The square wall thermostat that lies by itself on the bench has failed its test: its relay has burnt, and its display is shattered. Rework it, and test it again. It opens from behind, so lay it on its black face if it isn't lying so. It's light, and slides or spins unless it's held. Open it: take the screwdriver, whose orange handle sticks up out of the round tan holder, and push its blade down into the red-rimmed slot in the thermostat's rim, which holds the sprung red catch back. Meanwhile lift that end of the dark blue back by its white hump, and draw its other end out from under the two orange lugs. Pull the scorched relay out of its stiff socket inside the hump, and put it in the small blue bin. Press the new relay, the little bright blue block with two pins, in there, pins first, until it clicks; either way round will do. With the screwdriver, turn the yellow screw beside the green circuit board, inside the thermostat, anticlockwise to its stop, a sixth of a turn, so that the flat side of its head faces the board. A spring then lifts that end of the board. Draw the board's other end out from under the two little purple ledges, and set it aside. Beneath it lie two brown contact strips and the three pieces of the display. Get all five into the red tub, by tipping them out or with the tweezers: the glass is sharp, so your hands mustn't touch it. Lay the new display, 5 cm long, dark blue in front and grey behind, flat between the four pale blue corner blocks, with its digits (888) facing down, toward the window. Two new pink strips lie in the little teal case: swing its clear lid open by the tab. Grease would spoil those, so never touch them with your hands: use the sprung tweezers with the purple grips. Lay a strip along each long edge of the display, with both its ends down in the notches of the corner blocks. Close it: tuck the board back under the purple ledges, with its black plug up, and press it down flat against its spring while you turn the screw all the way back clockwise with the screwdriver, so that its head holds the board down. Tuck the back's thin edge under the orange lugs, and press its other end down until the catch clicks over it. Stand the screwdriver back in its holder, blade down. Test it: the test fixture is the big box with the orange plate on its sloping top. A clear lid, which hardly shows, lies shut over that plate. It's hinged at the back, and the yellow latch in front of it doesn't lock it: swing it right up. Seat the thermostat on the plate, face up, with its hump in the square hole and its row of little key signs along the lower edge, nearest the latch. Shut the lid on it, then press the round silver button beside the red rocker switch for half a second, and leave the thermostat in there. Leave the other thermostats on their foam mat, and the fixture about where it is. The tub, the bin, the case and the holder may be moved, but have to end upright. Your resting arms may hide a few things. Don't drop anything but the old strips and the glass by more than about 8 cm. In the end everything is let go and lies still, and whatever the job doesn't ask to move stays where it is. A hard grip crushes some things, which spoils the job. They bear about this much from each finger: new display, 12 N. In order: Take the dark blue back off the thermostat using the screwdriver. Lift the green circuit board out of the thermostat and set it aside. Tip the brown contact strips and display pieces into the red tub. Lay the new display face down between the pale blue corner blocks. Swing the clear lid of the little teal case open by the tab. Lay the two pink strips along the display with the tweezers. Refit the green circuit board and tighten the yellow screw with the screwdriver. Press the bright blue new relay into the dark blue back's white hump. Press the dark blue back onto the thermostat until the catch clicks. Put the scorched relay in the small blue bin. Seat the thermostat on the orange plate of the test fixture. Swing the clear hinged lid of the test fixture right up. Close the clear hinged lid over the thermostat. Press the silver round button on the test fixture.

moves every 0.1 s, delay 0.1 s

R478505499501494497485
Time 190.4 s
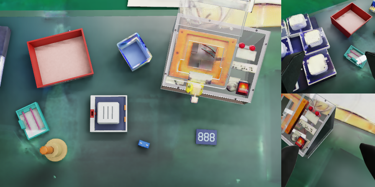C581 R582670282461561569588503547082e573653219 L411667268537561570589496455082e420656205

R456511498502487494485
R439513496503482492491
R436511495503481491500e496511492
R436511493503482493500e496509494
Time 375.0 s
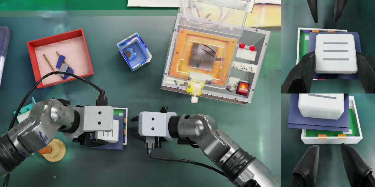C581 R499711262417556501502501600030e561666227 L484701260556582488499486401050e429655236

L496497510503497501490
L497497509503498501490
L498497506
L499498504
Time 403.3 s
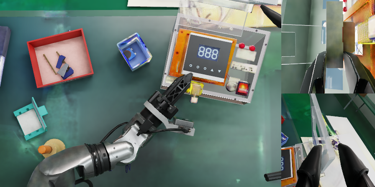C581 R550629308427533560541451577022e569630239 L530680289566482573503598521022e463671238

L499512505
L499506503
L499504501
L499503501
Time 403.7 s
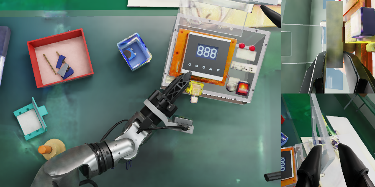C581 R550629308427533560541451577022e569630239 L530683290566482573503598521022e465671238

L499503501
L499503501
L499503501
L500503500
L500501500
hold
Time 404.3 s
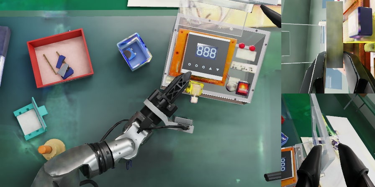C581 R550629308427533560541451577022e569630239 L530683290565483574503598520022e465671238

hold
L499501500500500500514
L499501500500500500506
L499501500500500500505
hold
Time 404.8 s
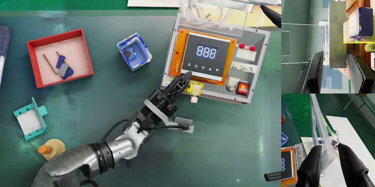C581 R550629308427533560541451577022e569630239 L530683290565483574503598520029e465671238

hold
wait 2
L498502497
L496504494
L496503494
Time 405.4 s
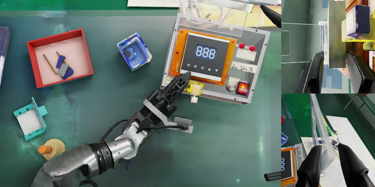C581 R550629308427533560541451577022e569630239 L529684290565483574503598520029e464671238

L499502494
L501501494
L501501494
L501500494
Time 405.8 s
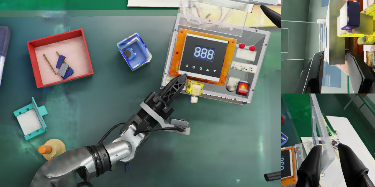C581 R550629308427533560541451577022e569630239 L527685289564484575503598519029e463672237

L501500494
L501501494
L501502495
L501503496
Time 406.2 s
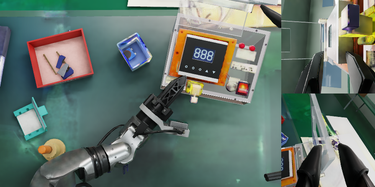C581 R550629308427533560541451577022e569630239 L527685288564482575504598520029e463672236

L501502497
L501502497
L501502497
L502501497
L501501498
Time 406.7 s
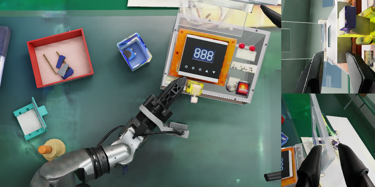C581 R550629308427533560541451577022e569630239 L527685288565482574504598520029e462672236

hold
hold
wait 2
L503500501503498506500
L506499501505496512500
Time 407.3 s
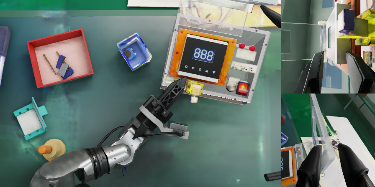C581 R550629308427533560541451577022e569630239 L527685287565483574502598520029e463672236

L506497503505496510500
L503495505504498505500
L502494505
L501495506
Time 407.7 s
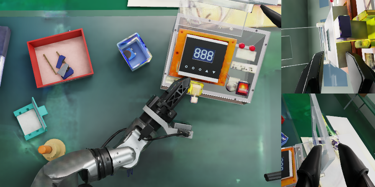C581 R550629308427533560541451577022e569630239 L529685288564486575493597524029e464672237

L500494507502499500500
L499491509503497499500
L498492508503497499500
L498493507503498499500
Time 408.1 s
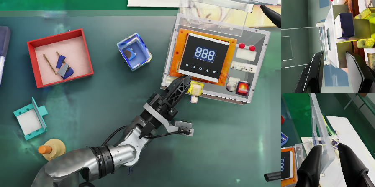C581 R550629308427533560541451577022e569630239 L529685289564486576492596525029e465672237

L498495502502499499500
L498498498501500499500
L497500495500500500500
L499503491499501500500
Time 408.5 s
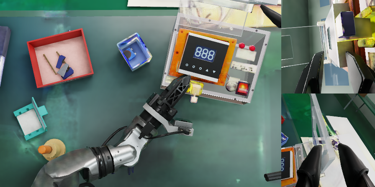C581 R550629308427533560541451577022e569630239 L528684289563485576492596526029e464672237

L501493489498502502500
L502481489498503503500
L507477496494507512500
L512479502489511519500
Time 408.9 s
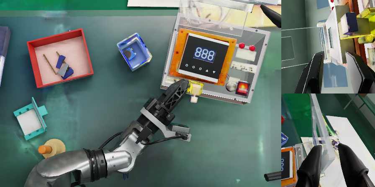C581 R550629308427533560541451577022e569630239 L528683286566491575488597523029e460670239

L514484507486514525500
L514489506483515526500
L509496503487509517500
L504499501492504507500
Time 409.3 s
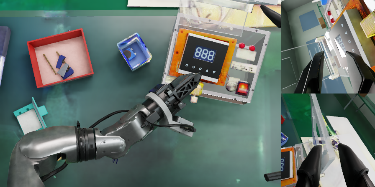C581 R550629308427533560541451577022e569630239 L532677288575520563463592515029e456659249

L500499502497499500500
L500496504
L499495505
L500495504
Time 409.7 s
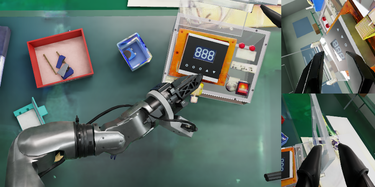C581 R550629308427533560541451577022e569630239 L533678287575526561459590512029e456657250

L500496504
L499497503
L499498503
L500498501
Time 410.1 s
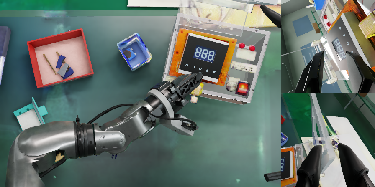C581 R550629308427533560541451577022e569630239 L533677288575525561460591511029e456657251

hold
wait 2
L512502493498508511500
L524505486495515522500
L531511481493518529500
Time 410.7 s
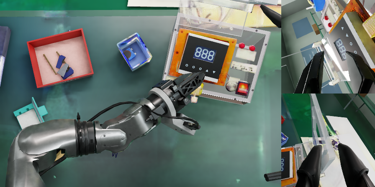C581 R550629308427533560541451577022e569630239 L535676287576530558455588514029e458655252

L529519480491516530500
L520523488493508522500
L513524496495501514500
L504524504497497507500
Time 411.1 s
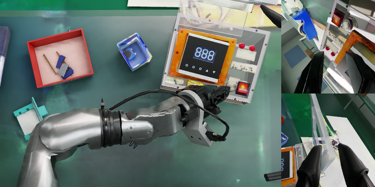C581 R550629308427533560541451577022e569630239 L546680280573554542434573519029e469646255

L500520508499498504500
L497513510
L498507508500499501500
L499502508
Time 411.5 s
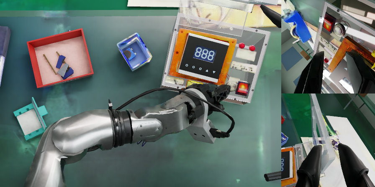C581 R550629308427533560541451577022e569630239 L547684283569558543431570517029e473647254

L499499508500498500500
L499498508
L498497509501497499500
L499496510502497499500
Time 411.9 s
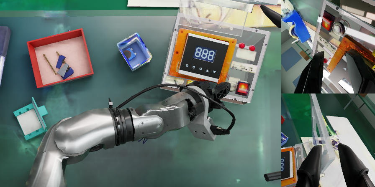C581 R550629308427533560541451577022e569630239 L547685284569558543431570517029e474647254

L498497511502497499500
L498498508
L498500504
L498502498
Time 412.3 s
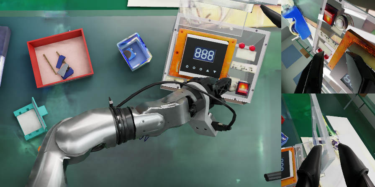C581 R550629308427533560541451577022e569630239 L547684286569556545431571516028e474647254

L498504493499501501500
L497505490498502502500
L498507487497503502500
L493497489499501499500
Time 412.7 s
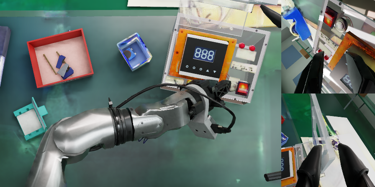C581 R550629308427533560541451577022e569630239 L547684284569557544431571516028e473647254

L488486492500500496500
L478482502503494487500
L475483507505489479500
L471486513506485474500
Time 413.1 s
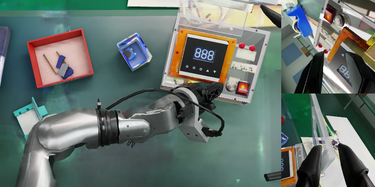C581 R550629308427533560541451577022e569630239 L541681283572552547436576513028e466648255

L471484515508483472500
L482487511506489481500e484522487
L493490506505495491500
L500492502503500498500
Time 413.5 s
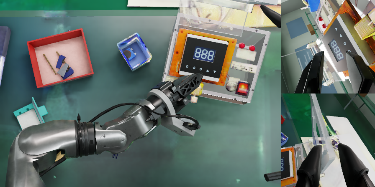C581 R550629308427533560541451577022e569630239 L532678288573531561457590507028e457656251

L501498500
L500500499
hold
hold
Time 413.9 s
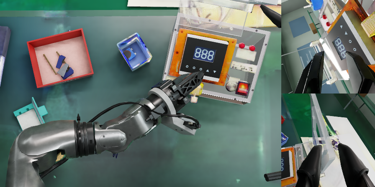C581 R550629308427533560541451577022e569630239 L533676288574529561458590509028e457657251

hold
hold
R499503494504499499500 L487498493
R498505488507498498500 L473496487
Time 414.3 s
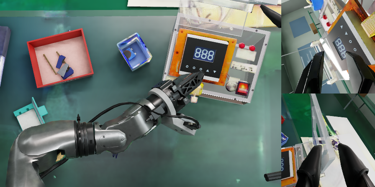C581 R550630308427533560541451577022e569631238 L532676288574529561458590509028e455657250

R495509477514495496500 L464494483
R492509471519493494500 L466493479
R490511467522492492500 L467493478
R487507468525491492500 L466493478
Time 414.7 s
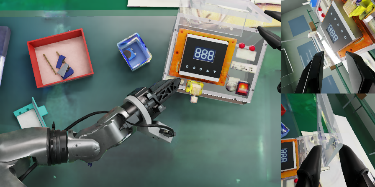C581 R551638301428532562535440572022e574634228 L519675284573529562457590508028e443655247

R487509470526492492500 L467493479
R488509472526492492500 L467493479
R489512475526492490500 L481495485
R491515477526493490500 L493497491
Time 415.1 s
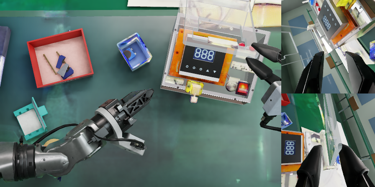C581 R549646291427526564523422558022e577633216 L506673278573529562457590509028e432652241

R493522480525495489500 L501499496
R496529481523496487500 L499501498
R498533484521497486500 L499502499
R500538485519498485500 L499502499
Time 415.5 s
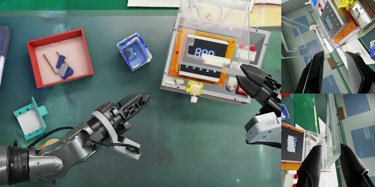C581 R547654285427517566510407534022e577641210 L506672277574528561458590510028e430651240

R501542488518499485500 L499502499
R502544491518500485500 L499502499
R503545495518501485500
R504546498517502485500
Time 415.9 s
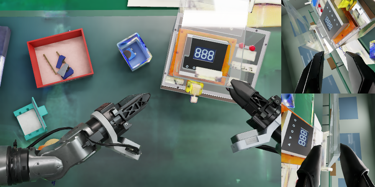C581 R546666282429511570496401511022e574655206 L506672276574528561458590509028e430651240

R504545501516502486500
R505544504515502487500
R504539505512503488500
R504534504510503490500
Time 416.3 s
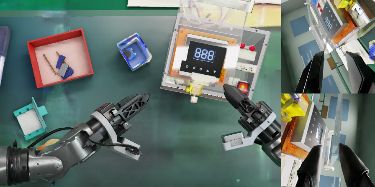C581 R547678284432505573483402491022e568664208 L506672276574528561458590509028e430651240

R503526503508502492500
R503522502506502494500
R502516500503501496500
R502512499501501497500
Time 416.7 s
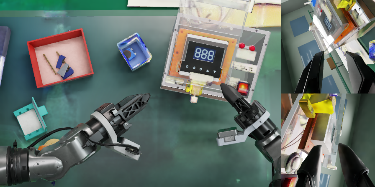C581 R548685286434502575474405481022e565667210 L506672276574528561458590509028e430651240

R501508498
R500506497
R500504497
R500504497
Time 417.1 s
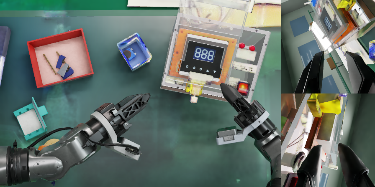C581 R548686286435503576473406480022e565668211 L506672276574528561458590509028e430651240

R499503497
R499503498
R499502499
R500501500
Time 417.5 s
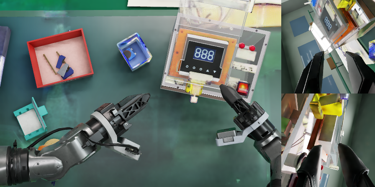C581 R548687285435503576472406480022e565668211 L506672276574528561458590509028e430651240

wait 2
R504502496500500500493
R509503492500500500493
R514504490496505501500
R517505489493509501500
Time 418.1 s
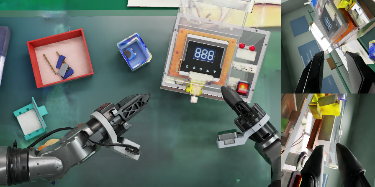C581 R549687284435502576474406480016e565668209 L506672276574529561458590509028e430651240

R513502496487519502500
R509500503483526503500
R503489509485530505500
R505486512485531504500
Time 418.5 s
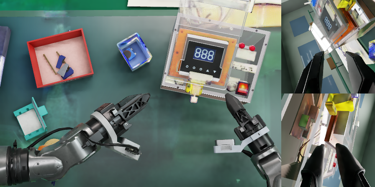C581 R552692281453517587473404504016e562669200 L506672276574529561458590509028e430651240

R506488509484531504500e477512484
R506490507483531504500e476513493
R504493506482531504500
R502495505482530505500
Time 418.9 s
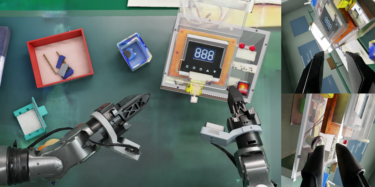C581 R554690283486535593485407533016e553674195 L506672276574529561458590509028e430651240

R502495503489519502500
R501497500495509500500
R500499498
R498497500
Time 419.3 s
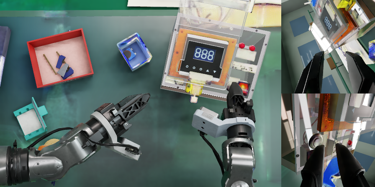C581 R555689284505547588497412547016e546678198 L506672276574529561458590509028e430651240

R497497500
R497497500
R497497501
R498499500
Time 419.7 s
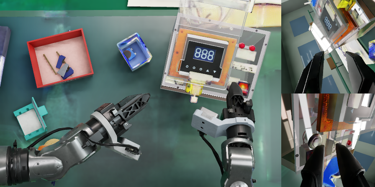C581 R555689284505546589496411546016e546678198 L506672276574529561458590509028e430651240

hold
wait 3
R501503502
R501506504
R501509503
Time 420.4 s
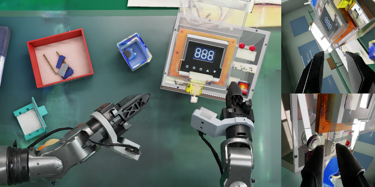C581 R555689284505546589496411546016e546678198 L506672276574529561458590509028e430651240

R501510501498501500500
R500509500
R500509499497500500500
R500511498496500500500
